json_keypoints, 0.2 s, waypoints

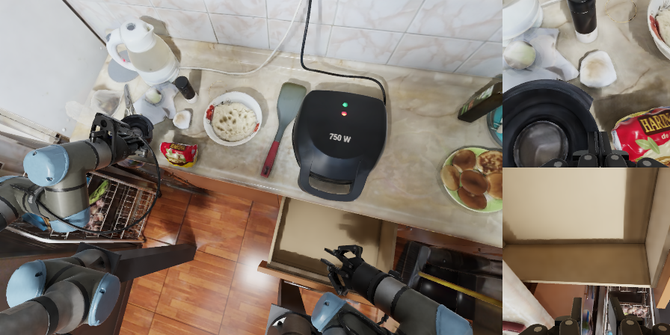R 259 -390 49, 20 62 -76, -98 14 -14, 27. L 457 227 146, 54 -2 -84, -19 -98 -9, 5. Camera 294 -250 814, 22 18 -96, 25 -96 -13
{"right": {"points": [235.2, -464.1, 140.9, 281.7, -393.4, 52.6, 235.7, -386.8, 46.2]}, "left": {"points": [392.4, 229.4, 247.0, 454.5, 214.6, 144.6, 459.1, 238.6, 146.9]}}

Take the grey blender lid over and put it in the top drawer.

{"right": {"points": [241.5, -452.5, 150.1, 286.9, -381.8, 61.2, 240.3, -375.0, 55.5]}, "left": {"points": [388.4, 224.5, 256.1, 450.3, 209.8, 153.8, 454.7, 229.2, 155.7]}}
